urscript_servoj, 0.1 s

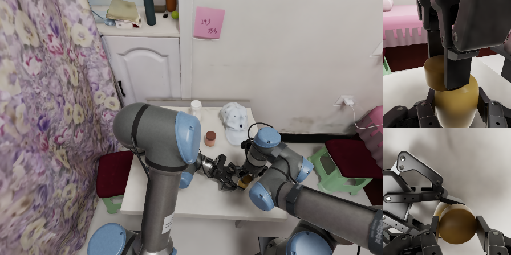R joints -44 -73 -143 -54 90 42, 299 -188 84, 0 0 -100, 5 -100 0, 46. L joints -105 -125 -132 -26 15 103, 289 -180 39, -32 -91 -26, -94 33 0, 49. Camera -95 45 896, 64 3 -77, 5 -100 0
servoj([-0.7765, -1.2675, -2.4925, -0.9469, 1.5734, 0.7312]) # right
rq_move(120) # right
servoj([-1.8398, -2.1856, -2.3116, -0.4525, 0.2645, 1.7997]) # left
rq_move(112) # left

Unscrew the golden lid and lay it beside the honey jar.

servoj([-0.7701, -1.2620, -2.4879, -0.9622, 1.5688, 0.2040]) # right
rq_move(236) # right
servoj([-1.8399, -2.1857, -2.3117, -0.4512, 0.2632, 1.7995]) # left
rq_move(229) # left
